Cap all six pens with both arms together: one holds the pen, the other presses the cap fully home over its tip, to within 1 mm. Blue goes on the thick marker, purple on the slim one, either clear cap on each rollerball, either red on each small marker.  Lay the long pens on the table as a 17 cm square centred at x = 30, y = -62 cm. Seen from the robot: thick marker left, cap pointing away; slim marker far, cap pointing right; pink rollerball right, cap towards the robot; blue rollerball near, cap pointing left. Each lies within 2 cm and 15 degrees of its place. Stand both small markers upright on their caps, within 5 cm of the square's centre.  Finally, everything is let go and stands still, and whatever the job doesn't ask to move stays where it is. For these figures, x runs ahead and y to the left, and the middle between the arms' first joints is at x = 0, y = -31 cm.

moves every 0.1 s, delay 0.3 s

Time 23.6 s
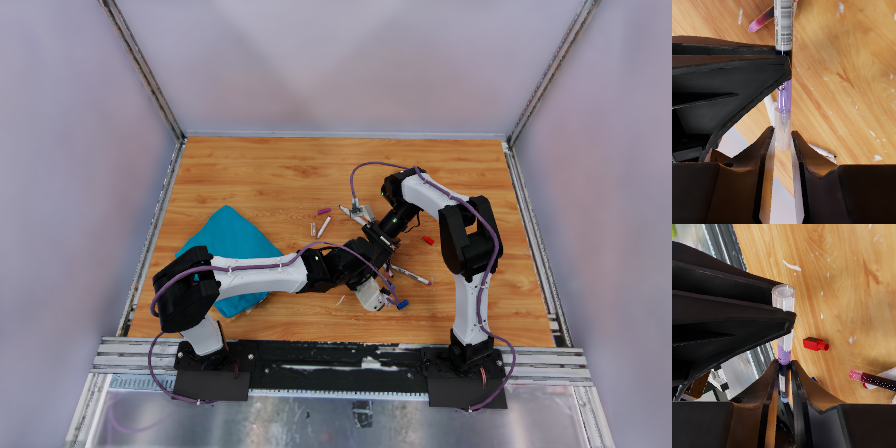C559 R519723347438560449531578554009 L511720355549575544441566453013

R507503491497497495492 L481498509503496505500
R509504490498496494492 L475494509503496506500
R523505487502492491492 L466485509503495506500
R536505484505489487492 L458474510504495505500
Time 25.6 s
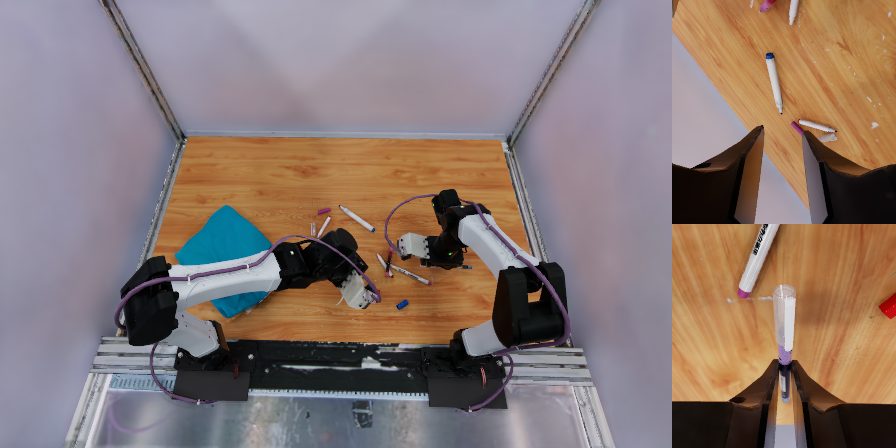C559 R568731352491600502503499600009 L504709352553574541442567454032

R520513490498501489492 L503499501
R520511490498501489492 L503499500
R520510488497502489492 L503499500
R520510486496502489492 L503499500
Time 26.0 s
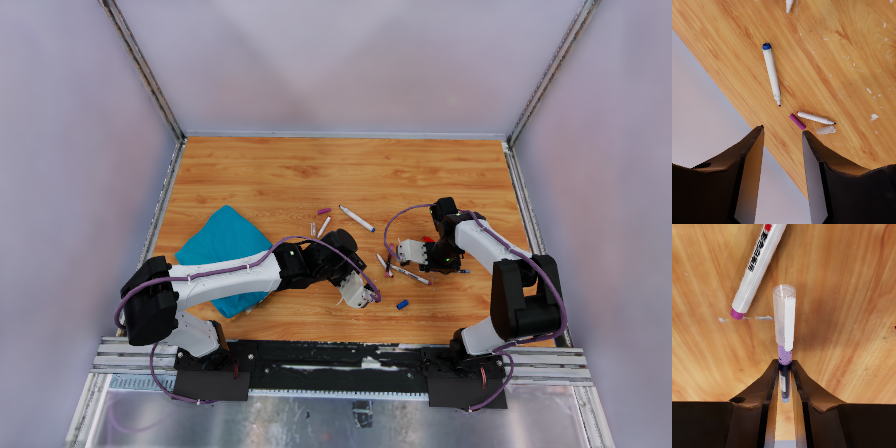C559 R569739352491600502502498600009 L502710354550575544441566454032

R520508486495502489492 L503499500
R520507486495502489492 L503499500
R520506486495502489492 L503499500
R520505486496502490492 L503499500
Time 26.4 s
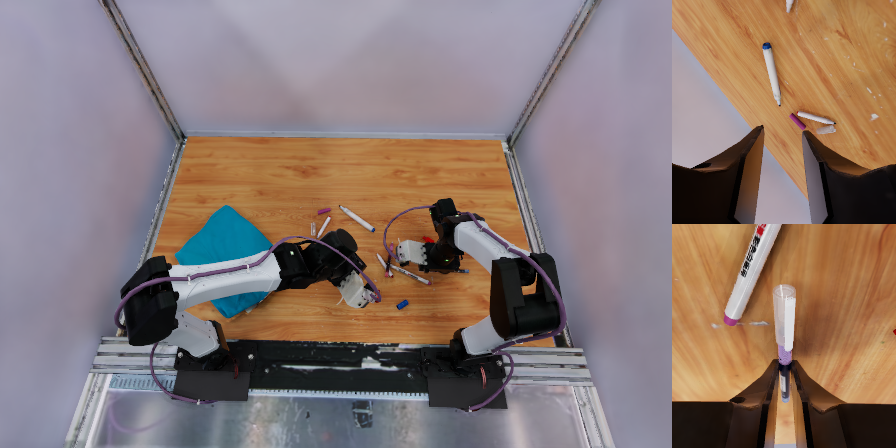C559 R569741353491600503502497600009 L502710354550575544441566454032

R520504486496502490492 L503499500
R519504487497501490492 L503499501
R515502491498501492492 L502499501
R511500494499501494492 L502499501
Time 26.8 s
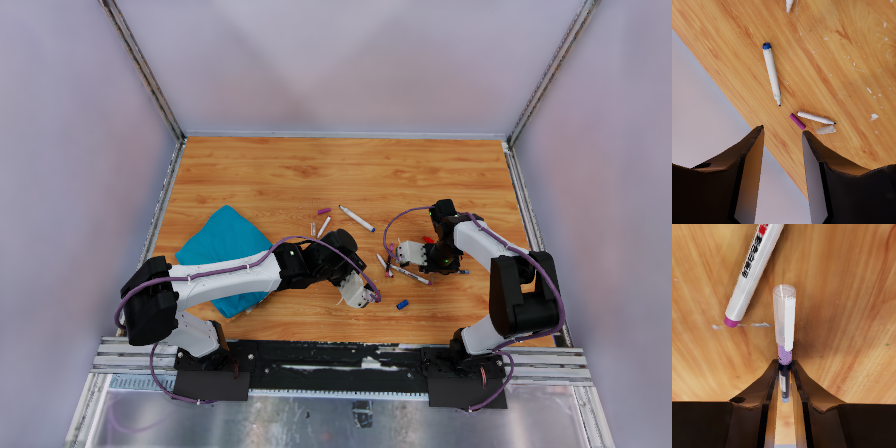C559 R569741352492600502502498600009 L502710354550575544441566454032

R507498498500500497492 L502499501
R505498498 L502499500
R504499498
R501499498
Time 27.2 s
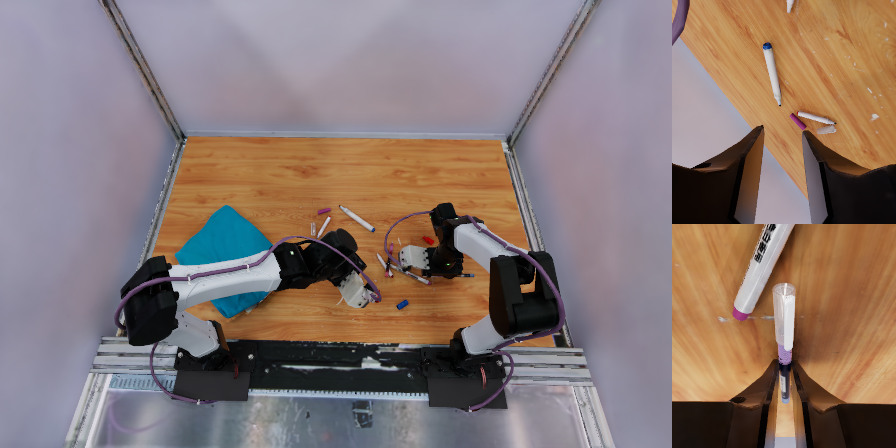C559 R572743350498600500502500600009 L502710354550575544441566454032

hold
hold
hold
hold
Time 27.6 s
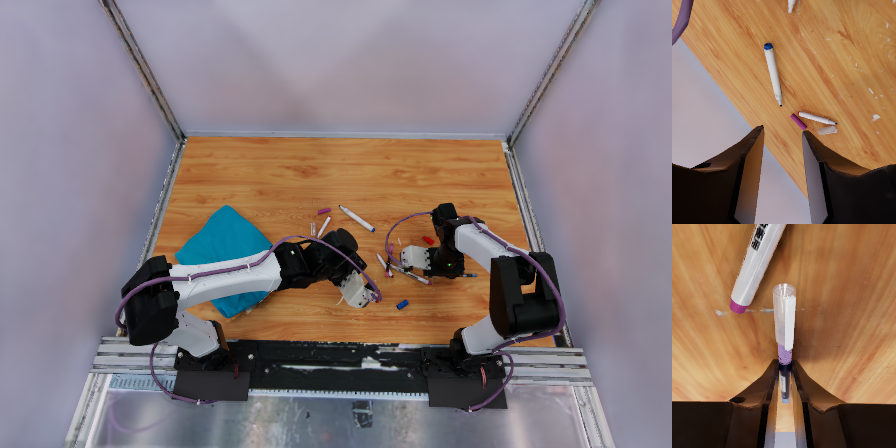C559 R574742350500600500503500600009 L503709354550575544442567454032

hold
hold
hold
hold
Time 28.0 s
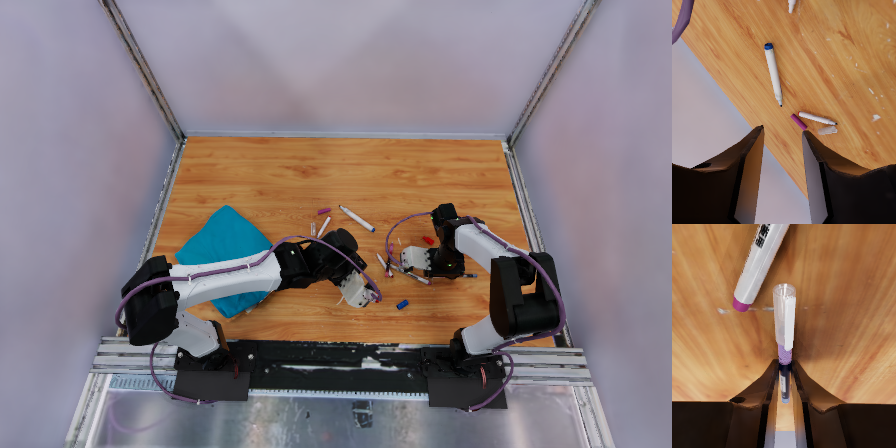C559 R574742349500600500503500600009 L503709354550574544442567454032

hold
R499500501500500500520
R499500501500500500520
R499500501500500500518
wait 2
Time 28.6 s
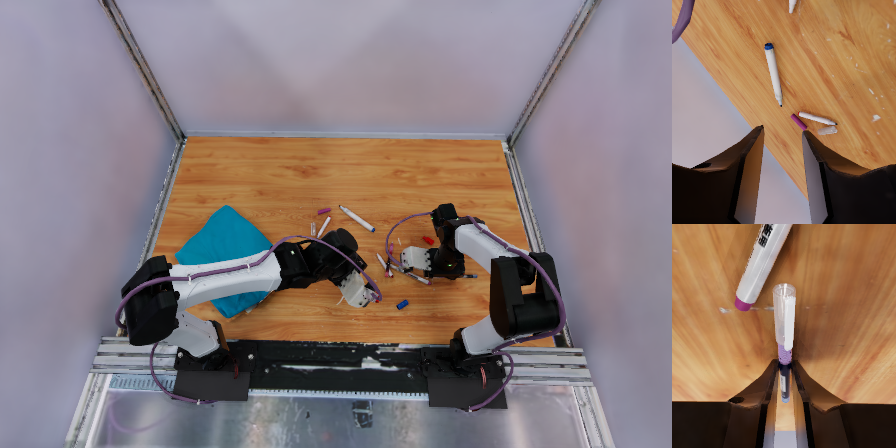C559 R574742349501600499502501600018 L503709354550574544442567453032

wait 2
R500500500
R501500498499501500500
R501496495498501500500 L498502500499498500500
R501493492496501500500 L495503500498496500500
R500482493497500500500 L495506496493489499515
R500472497 L496508492489483498515
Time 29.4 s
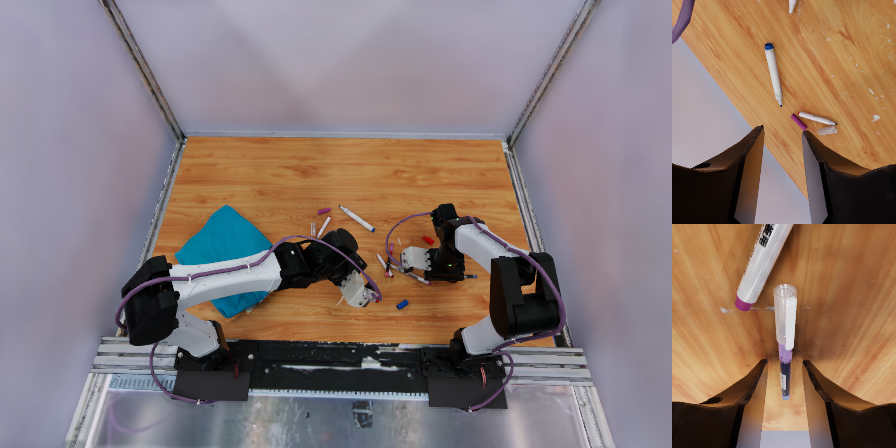C559 R574742349501600499502501600027 L503709354550574544442567453032

R498462504502501501500 L507508483481473496511
R498459508503502501500 L517508475475466495500
R496464513503507502500 L532507467470458492500
R496469518503512503500 L537510464467453491500
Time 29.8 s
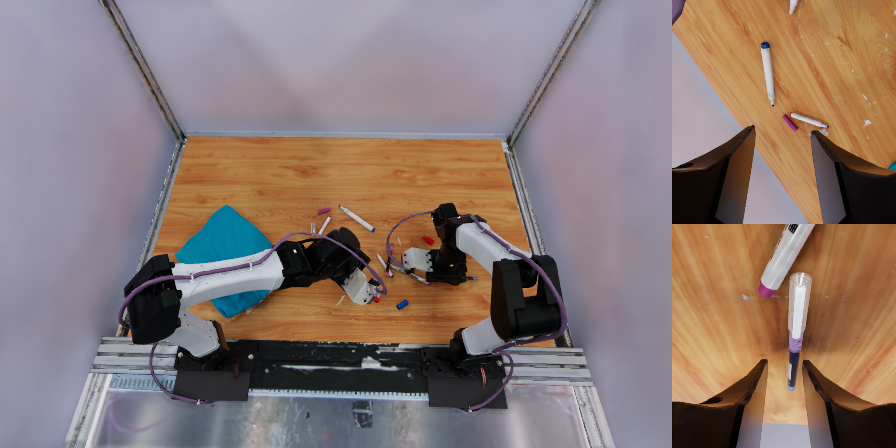C559 R574738347501600496502504600027 L503710354549575544450566444046

R495475536505520506500 L539517463464449490500
R493481553506526508500 L538523462463447490500
R494493565505529509500 L538531463463448491500
R494501568505529509500 L540536463463451491500
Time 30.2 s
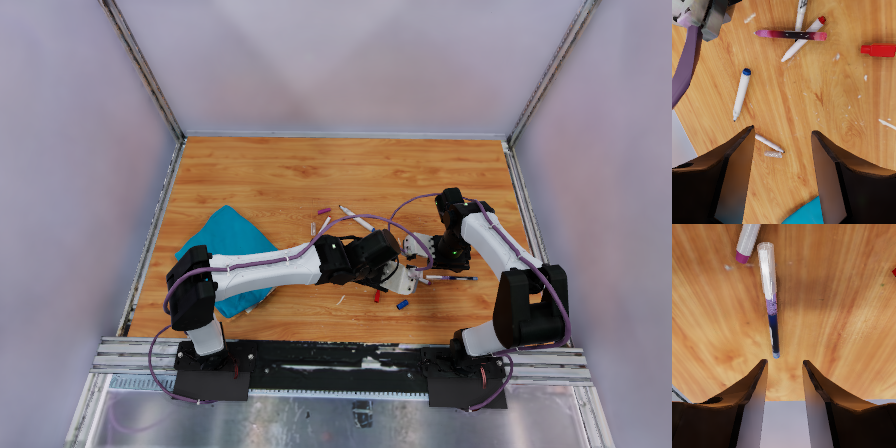C559 R574727352500600501507499600027 L520709346545581539481551416046

R495506555504523507500 L535540467468459493500
R496507544504518506500 L528541470473466495500
R496503527504512505500 L514535476480477498500
R496500518504507504500 L506528481486485500500
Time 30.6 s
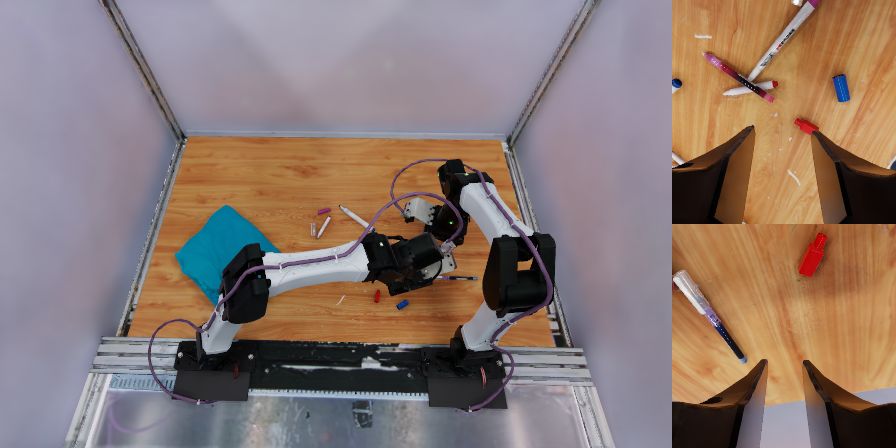C559 R573725370495600505531497595027 L537717339539586532529521407046

R497498513504505503500 L499517486492492501500
R497498512504503503500 L498510490496496501500
R497498512504503502500 L497507492498498502500
R498498512504502502500 L496507492
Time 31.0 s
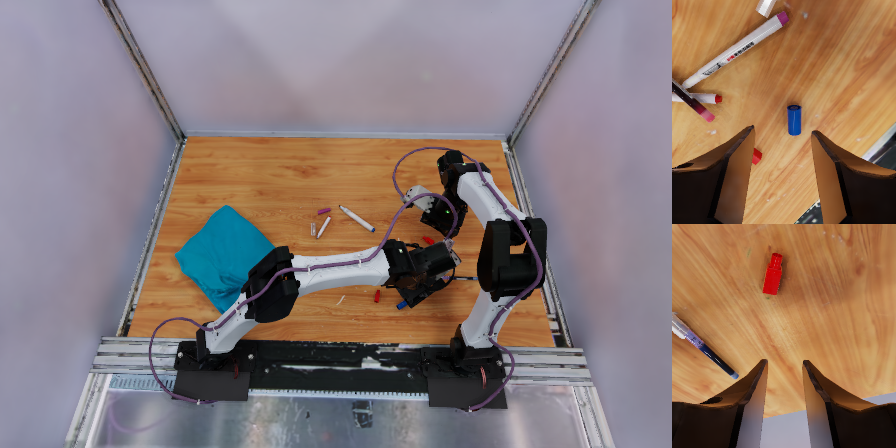C559 R573727375494600506541497591027 L543727334536590524552502414046

R498498511504502502500 L495507492498501503500
R499500508503501502500 L495507493499501503500
R500501504 L495507494499501503500
R500501502 L495507494499501503500
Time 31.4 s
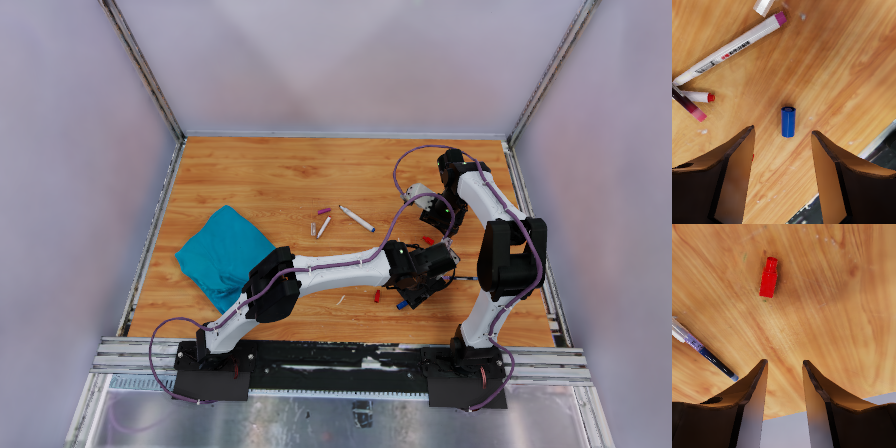C559 R573726376493600507542497590027 L544728333536590524555500416046

L495507494499502503500
L495507495499501503500
L494507497499501503500
L495505499
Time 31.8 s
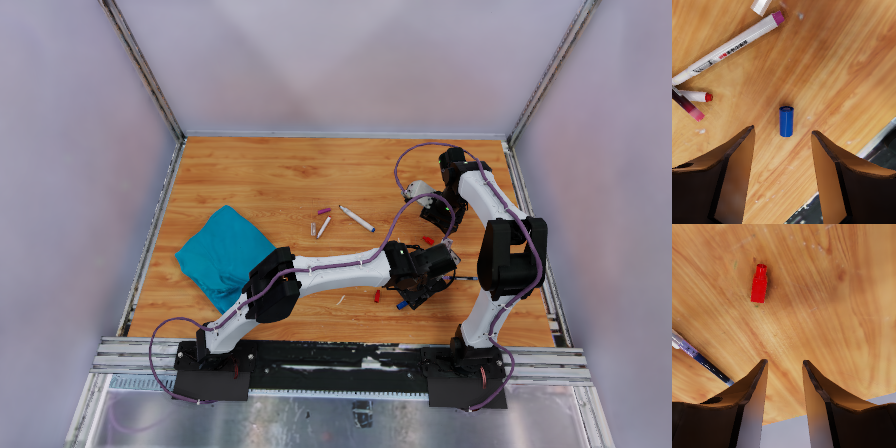C559 R572726379491599510544495590027 L544728333536590523555500416046

L496503500
L497501500
L497500500
L498499500
